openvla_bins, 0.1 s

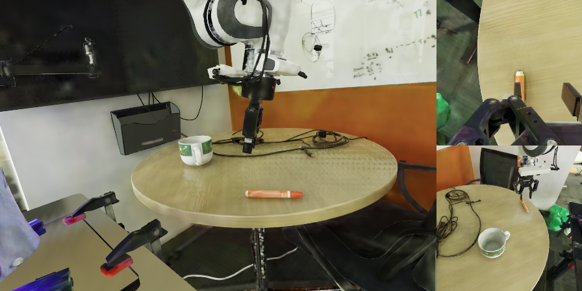R 75 3 579, -13 96 23, 27 -19 94, 53. Camera 275, -11 -96 -25

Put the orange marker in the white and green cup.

136 134 123 131 127 133 155
